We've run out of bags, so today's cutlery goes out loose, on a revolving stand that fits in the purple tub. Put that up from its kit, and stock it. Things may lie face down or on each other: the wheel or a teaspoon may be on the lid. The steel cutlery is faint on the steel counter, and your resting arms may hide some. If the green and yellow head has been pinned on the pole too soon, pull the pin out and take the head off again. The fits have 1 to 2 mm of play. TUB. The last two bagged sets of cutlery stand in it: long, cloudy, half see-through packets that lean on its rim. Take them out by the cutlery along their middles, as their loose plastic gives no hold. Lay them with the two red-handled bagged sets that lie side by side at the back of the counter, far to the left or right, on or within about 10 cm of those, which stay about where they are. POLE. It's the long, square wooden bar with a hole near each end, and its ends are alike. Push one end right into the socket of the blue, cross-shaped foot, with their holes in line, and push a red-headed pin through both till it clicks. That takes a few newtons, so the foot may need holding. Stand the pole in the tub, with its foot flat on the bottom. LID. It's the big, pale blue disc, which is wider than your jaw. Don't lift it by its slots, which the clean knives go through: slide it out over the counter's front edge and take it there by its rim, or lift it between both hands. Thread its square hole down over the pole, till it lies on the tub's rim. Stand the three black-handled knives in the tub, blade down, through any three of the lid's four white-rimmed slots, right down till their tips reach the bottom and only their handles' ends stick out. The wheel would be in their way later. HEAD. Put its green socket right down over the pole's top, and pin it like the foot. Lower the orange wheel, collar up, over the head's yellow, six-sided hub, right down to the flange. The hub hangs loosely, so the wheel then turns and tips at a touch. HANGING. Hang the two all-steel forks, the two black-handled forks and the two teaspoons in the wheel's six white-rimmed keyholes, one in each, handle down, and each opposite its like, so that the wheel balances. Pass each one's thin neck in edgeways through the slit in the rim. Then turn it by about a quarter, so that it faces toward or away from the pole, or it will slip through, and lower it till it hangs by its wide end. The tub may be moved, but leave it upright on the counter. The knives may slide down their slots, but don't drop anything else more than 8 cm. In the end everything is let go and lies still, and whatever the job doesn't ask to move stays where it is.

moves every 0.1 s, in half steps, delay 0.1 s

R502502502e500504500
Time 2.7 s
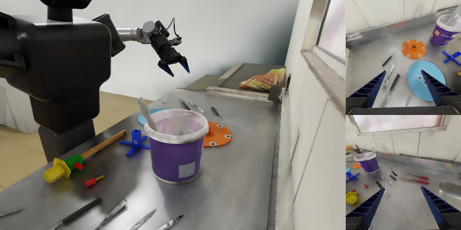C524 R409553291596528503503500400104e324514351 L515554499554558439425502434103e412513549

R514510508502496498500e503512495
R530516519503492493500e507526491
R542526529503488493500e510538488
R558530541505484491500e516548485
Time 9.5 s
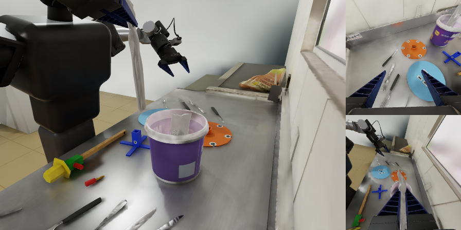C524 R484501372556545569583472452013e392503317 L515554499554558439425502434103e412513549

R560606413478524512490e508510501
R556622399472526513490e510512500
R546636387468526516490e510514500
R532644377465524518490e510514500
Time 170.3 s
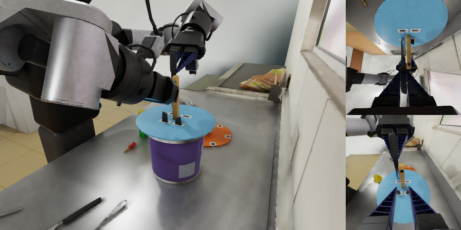C524 R501542376538541583591500458035e410497322 L502529393465558426591501458016e502514501

L498506502
L498506500
L500508500
L500506500
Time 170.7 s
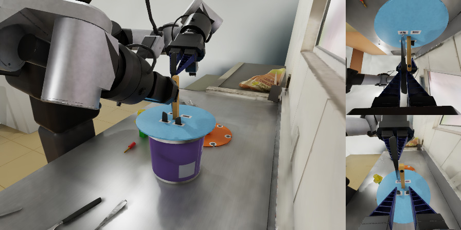C524 R501542376538541583591500458035e410497322 L502530393465558426591500458016e501513502

hold
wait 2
L500514500
L500524500500498502490
L500530500
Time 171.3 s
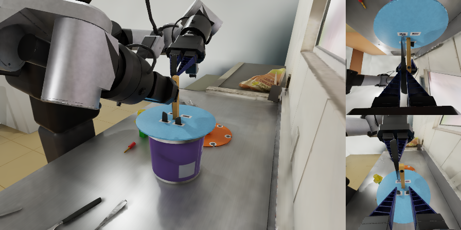C524 R501542376538541583591500458035e410497322 L503532393465558426591500458016e501514502

L500530502
L500530500500500502490
L498518500
L500518500
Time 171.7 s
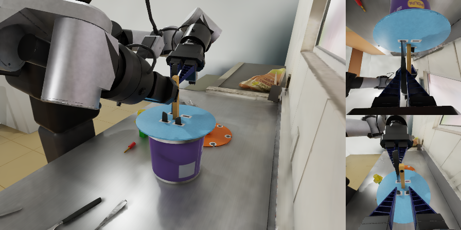C524 R501542376538541583591500458035e410497322 L503538393465557426591502459016e501517503

L502524500502500502490
L500530500e499526494
L502530500e497528494
L500520500501500504490
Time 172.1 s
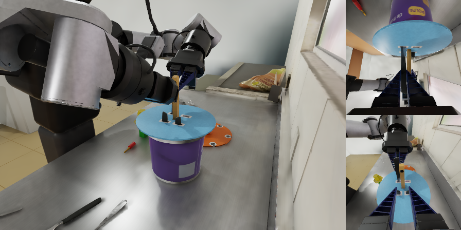C524 R501542376538541583591500458035e410497322 L503544393465558427591503458016e501520503

L500520500
L500526502
L502530502
L500524500
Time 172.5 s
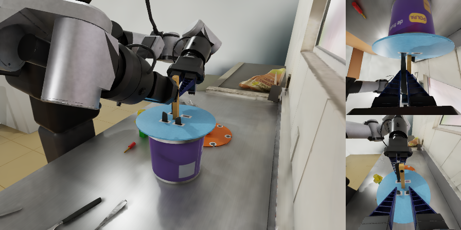C524 R501542376538541583591500458035e410497322 L503548393464558427591504458016e500524503

L500522500
L500522500e495528497
L498522500e495530495
L498510500498500502520
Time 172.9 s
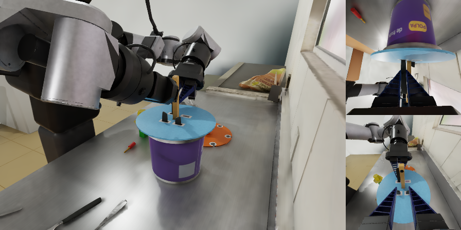C524 R501542376538541583591500458035e409497322 L503553393464558427591504459016e499527503

L498502500500500502520
L500498500500500500514
hold
hold
